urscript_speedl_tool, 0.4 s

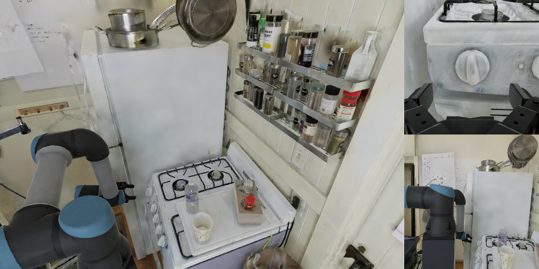R -398 1004 931, 88 35 33, 35 0 -94, 85. Camera 999, 0 54 84, 100 0 0

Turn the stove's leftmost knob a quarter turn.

speedl(in_tool([0.003, -0.001, 0.031, 0.00, -0.01, -0.09]), a=5)
rq_move(121)
